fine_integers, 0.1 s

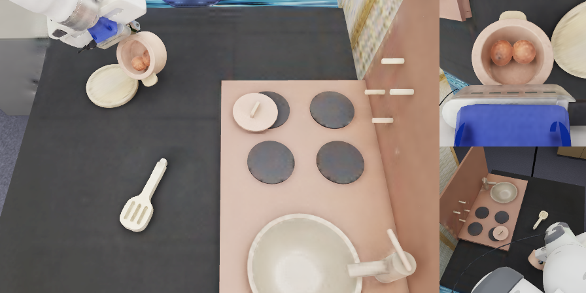R 337 -124 151, -30 50 -82, 0 -85 -52, 39. Camera 944 103 758, -46 -2 -89, -1 100 -2
33659,-12405,15120,-25707,-1096,3905,3924

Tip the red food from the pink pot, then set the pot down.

31574,-15724,15475,-24986,-2164,4547,0
